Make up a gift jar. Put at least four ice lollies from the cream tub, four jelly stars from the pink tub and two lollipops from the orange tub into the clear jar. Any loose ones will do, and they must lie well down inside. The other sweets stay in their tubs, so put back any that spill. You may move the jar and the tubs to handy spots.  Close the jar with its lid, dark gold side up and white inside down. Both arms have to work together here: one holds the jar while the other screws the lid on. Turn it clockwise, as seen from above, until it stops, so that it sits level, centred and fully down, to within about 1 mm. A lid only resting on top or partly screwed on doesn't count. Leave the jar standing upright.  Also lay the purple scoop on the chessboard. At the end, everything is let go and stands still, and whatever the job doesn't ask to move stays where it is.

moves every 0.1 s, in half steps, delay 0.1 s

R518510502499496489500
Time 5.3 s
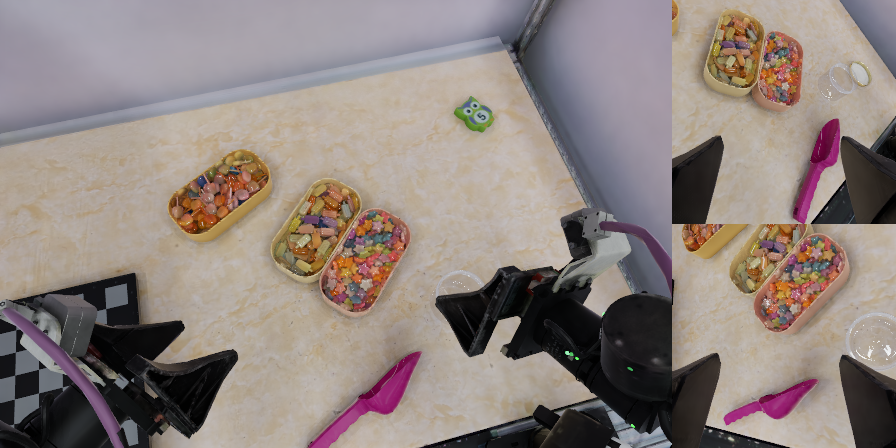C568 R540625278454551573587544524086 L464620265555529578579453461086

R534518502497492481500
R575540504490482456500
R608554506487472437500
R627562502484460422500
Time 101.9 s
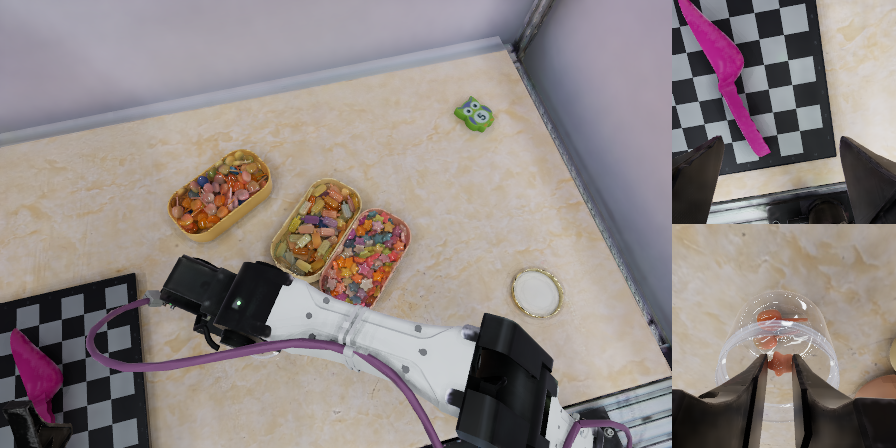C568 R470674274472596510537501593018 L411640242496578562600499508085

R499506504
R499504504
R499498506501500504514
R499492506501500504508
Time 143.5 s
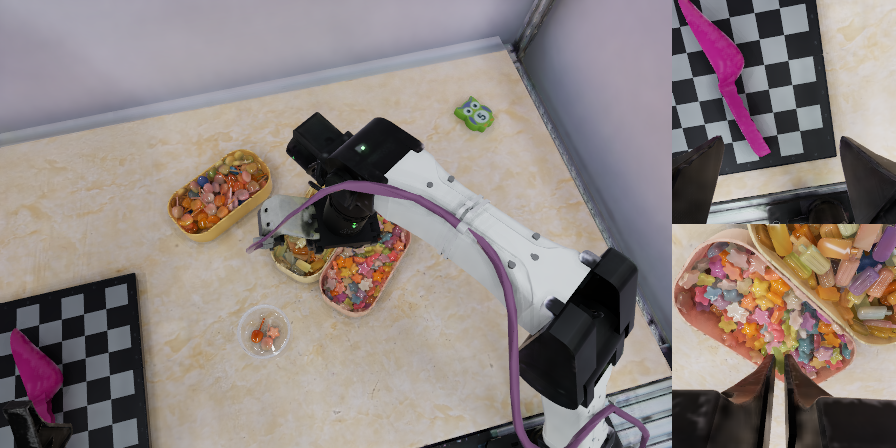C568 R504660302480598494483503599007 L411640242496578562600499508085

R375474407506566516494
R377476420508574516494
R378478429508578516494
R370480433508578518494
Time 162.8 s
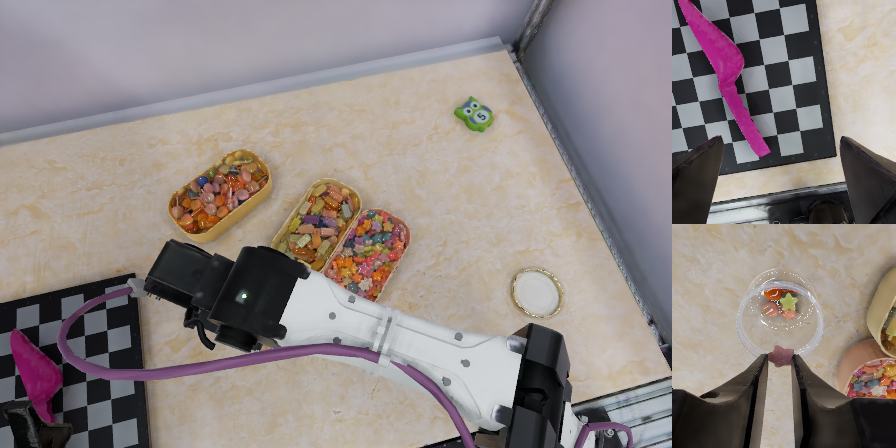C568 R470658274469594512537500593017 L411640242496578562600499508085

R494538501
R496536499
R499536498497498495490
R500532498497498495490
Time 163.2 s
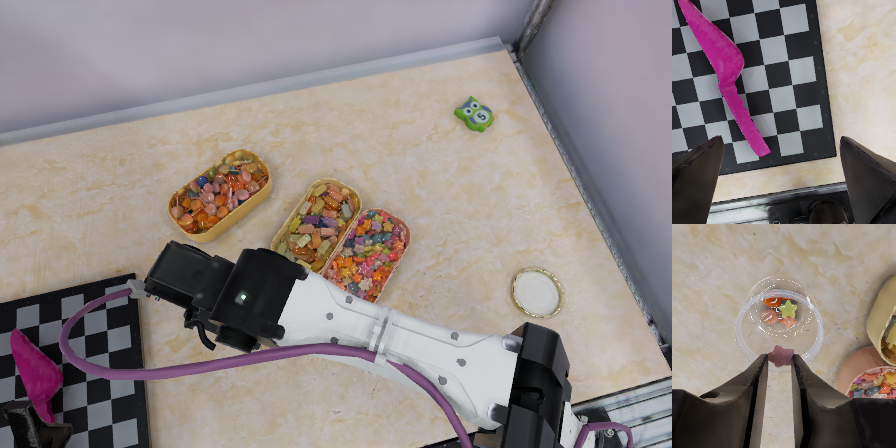C568 R469659274468594513537500593017 L411640242496578562600499508085

R500526500
R500518500
R500508498
hold
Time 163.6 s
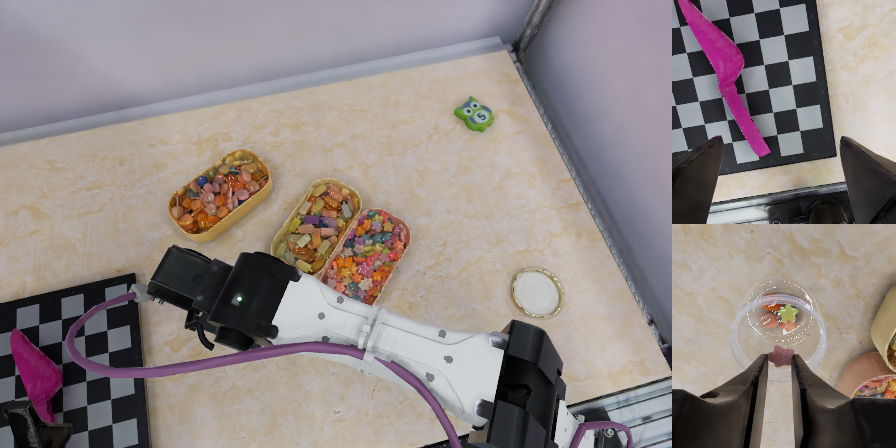C568 R469663274470595512536500593017 L411640242496578562600499508085

hold
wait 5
R500512500
R502526500
R500538500
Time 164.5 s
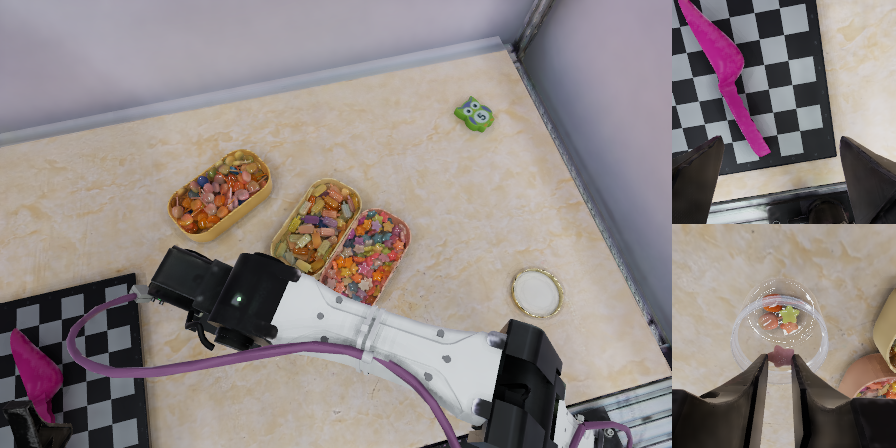C568 R470664274471595511536500593017 L411640242496578562600499508085

R498536501
R491526504
R486512505502502507490
R486506507502502507490
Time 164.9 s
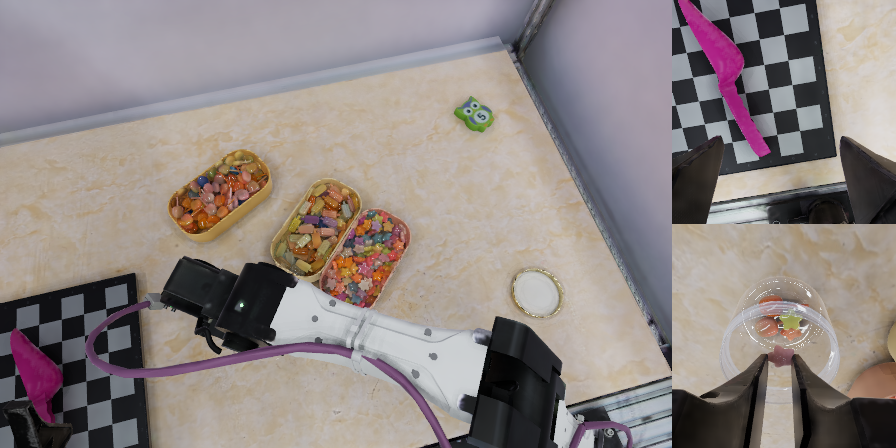C568 R471672273473596510536500593017 L411640242496578562600499508085

R488506505502502507490
R493512504
R495516503
R493512504
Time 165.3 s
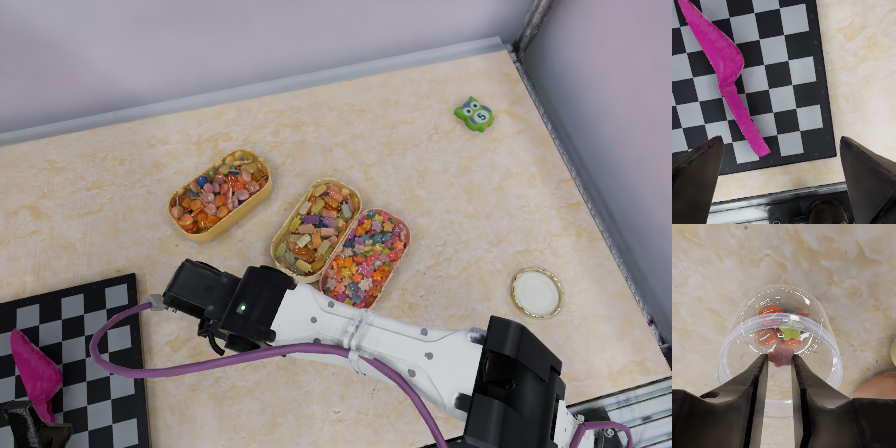C568 R471674273472595511536500593017 L411640242496578562600499508085

R493510504
R493508502
R495502503500500502514
R493498504501500502508
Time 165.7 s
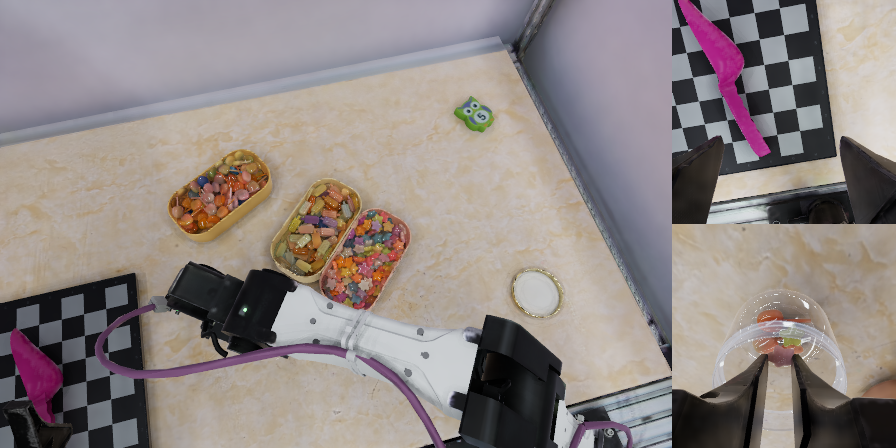C568 R470676273471595511536500593017 L411640242496578562600499508085

R495496505501500502506
R495496505
R495496505
R495496503
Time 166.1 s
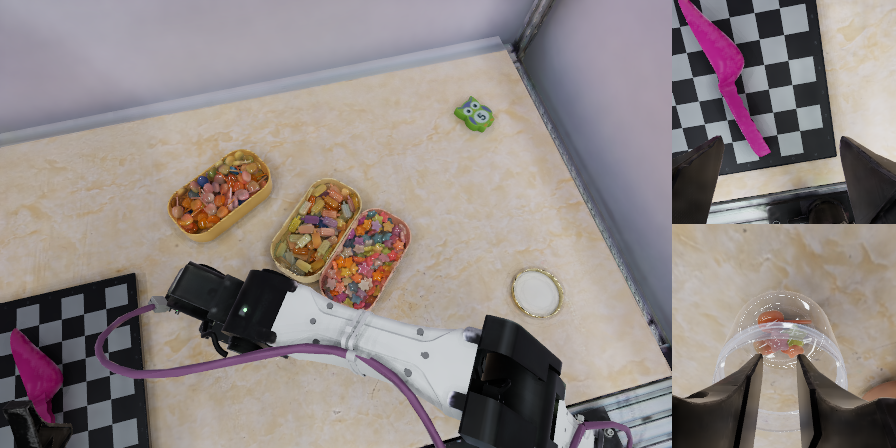C568 R470676273471595511536500593024 L411640242496578562600499508085

R495498503
R497498503
R497498503
R497498503
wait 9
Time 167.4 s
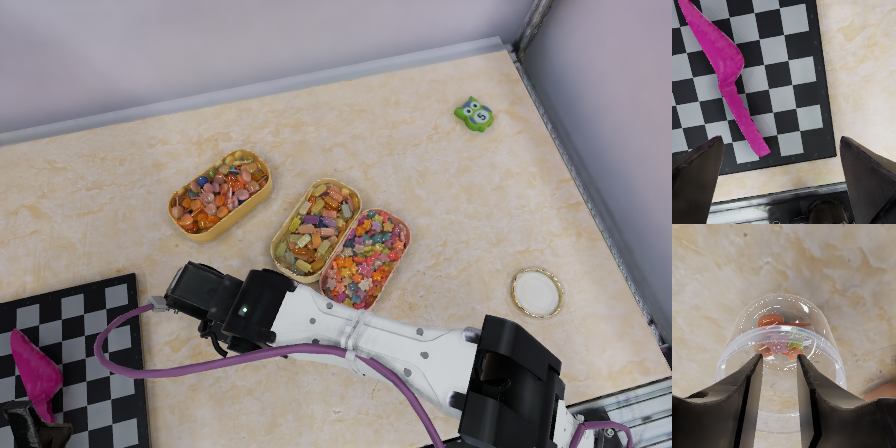C568 R470676274470595511536500593024 L411640242496578562600499508085

R500482500
R500468500
R502430499
R509404496
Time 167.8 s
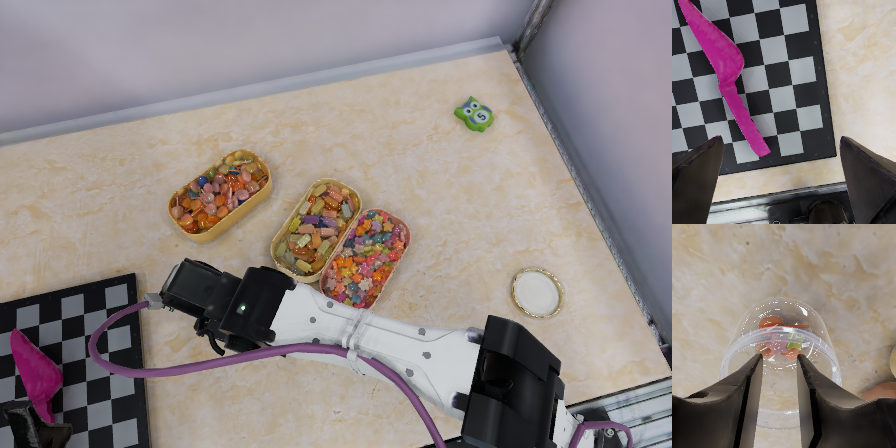C568 R468673274468594512536500593024 L411640242496578562600499508085

R516410494497500495500
R525434490496500491500
R571476503492496482500
R611498519491494477500
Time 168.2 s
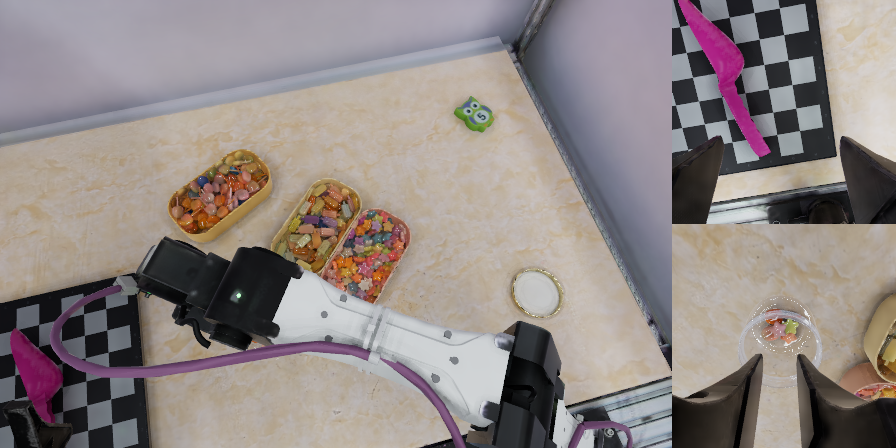C568 R466658276464592513536500593024 L411640242496578562600499508085

R647508540491490477500
R669498550491486479500
R665478551495482488500
R655474547496478491500
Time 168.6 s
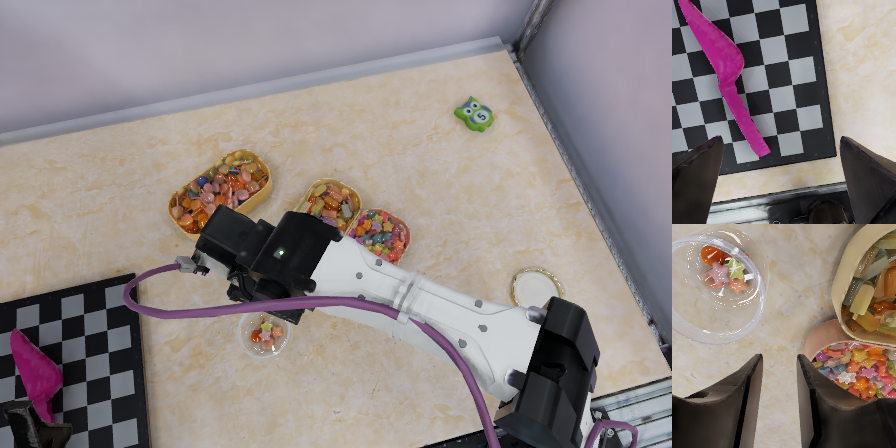C568 R486662285477597509535500594024 L411640242496578562600499508085

R642496535494476490500
R627518527492476490500
R587548505492478492500
R548566491495482497500
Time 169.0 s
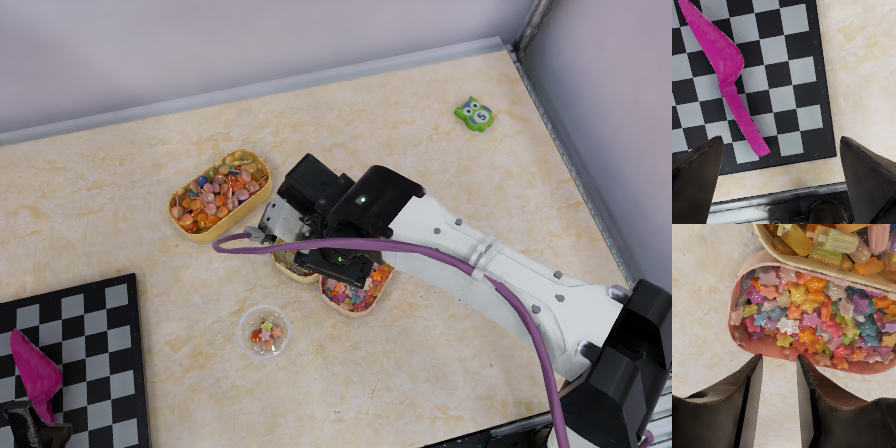C568 R507663295482598506530500595024 L411640242496578562600499508085

R513544482497486503500
R496518483501490506500
R491496487500494508500
R496494483499494506500
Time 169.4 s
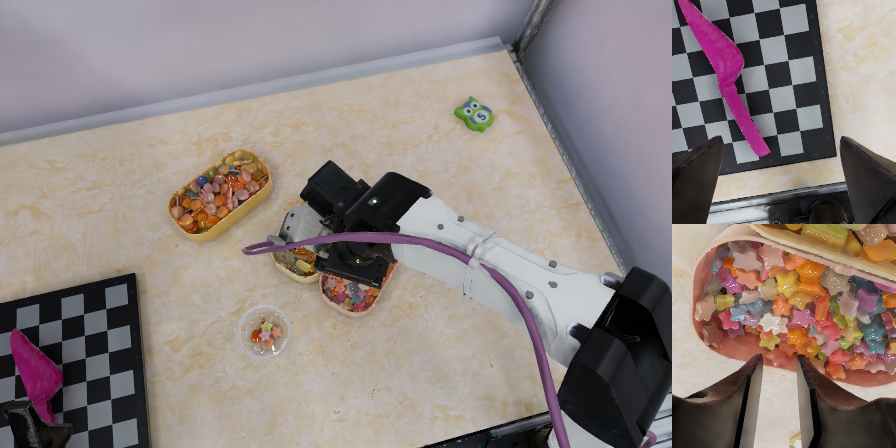C568 R512670296483599504526500597024 L411640242496578562600499508085

R501494478497496503500
R503494478
R503494478
R500490484
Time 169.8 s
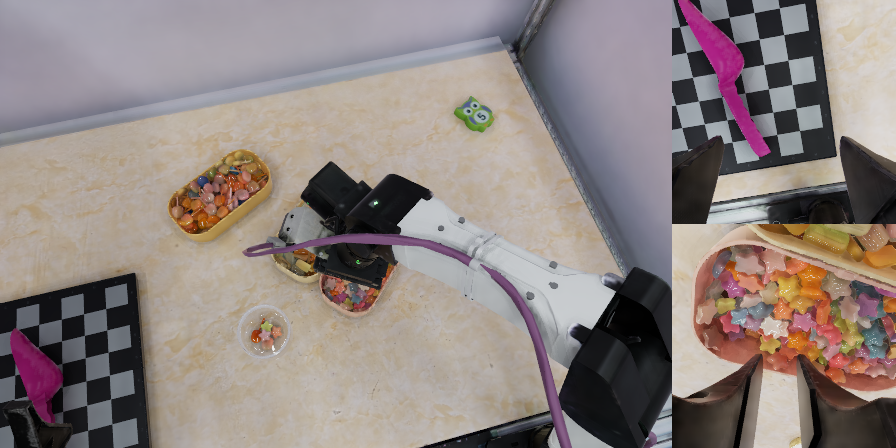C568 R512671295482598504525501597024 L411640242496578562600499508085

R499492487
R500498492
R503504495
R505506497
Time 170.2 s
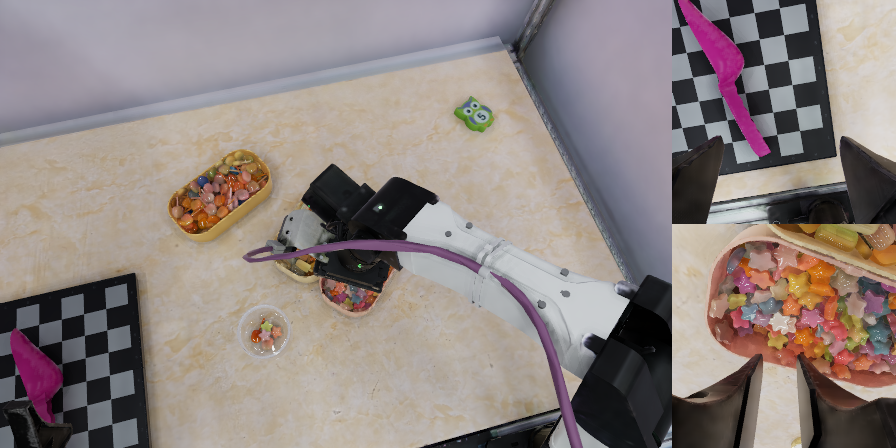C568 R511669293480598503524501597024 L411640242496578562600499508085

R502504500
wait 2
R500504500
R496508499
R496514499
R496520499
R498524500
R498528501
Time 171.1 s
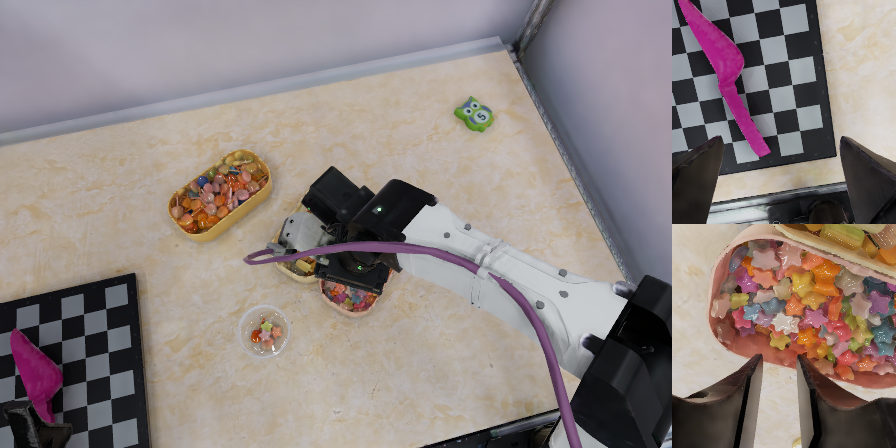C568 R512670293481598503523502597024 L411640242496578562600499508085

R495528503
R495528505
R495530505
R495532505
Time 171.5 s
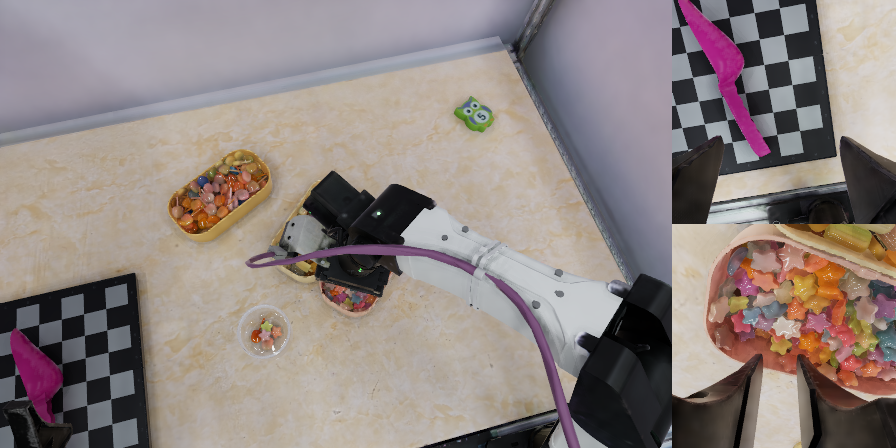C568 R512672293481598503523502597024 L411640242496578562600499508085

R495534503
R495536505
R495538503
R495538503
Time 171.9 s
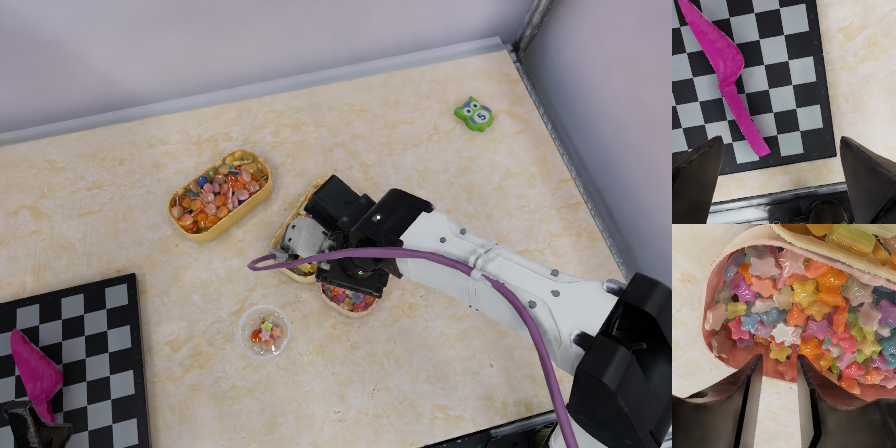C568 R512674293480598504523501597024 L411640242496578562600499508085

R495534503
R495528503
R497524503
R498522501
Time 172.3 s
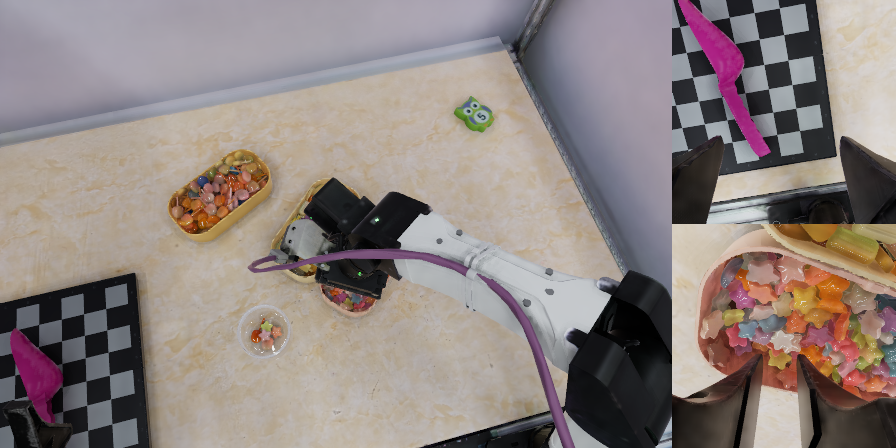C568 R511676293480598504523501597024 L411640242496578562600499508085

R498522501
R498522501
R500520500
R500512500
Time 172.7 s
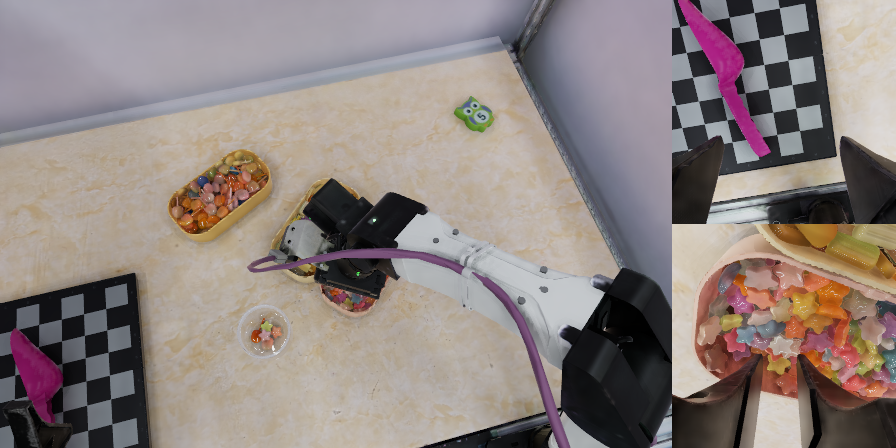C568 R511677293481598503523501597024 L411640242496578562600499508085

hold
hold
R500504502
R500510502
R500510502
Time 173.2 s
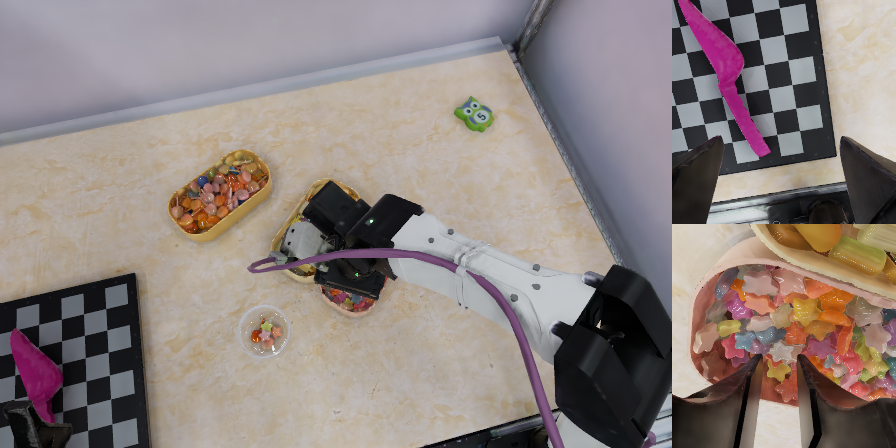C568 R511679293481598503523502597024 L411640242496578562600499508085

R500514500
R502516500
R502512499
R502508500
